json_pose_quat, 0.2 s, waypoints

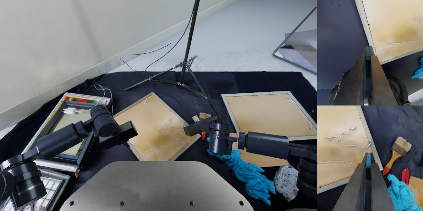R 575 -203 132, 49 13 -86, 37 -93 7, 0. L 454 154 134, -4 -21 -98, 39 -90 18, 0. Base. Camera 152 -1 903, 59 -1 -81, 0 -100 1
{"right": {"position": [0.575, -0.203, 0.132], "rotation": [0.014, -0.946, -0.190, -0.261], "gripper": 0.000}, "left": {"position": [0.454, 0.154, 0.134], "rotation": [0.099, 0.974, 0.198, -0.039], "gripper": 0.000}, "base": [0.000, 0.000, 0.000]}

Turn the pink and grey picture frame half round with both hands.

{"right": {"position": [0.554, -0.198, 0.164], "rotation": [0.024, -0.965, -0.135, -0.225]}, "left": {"position": [0.480, 0.176, 0.167], "rotation": [0.080, 0.986, 0.144, -0.001]}, "base": [-0.001, 0.001, 0.000]}
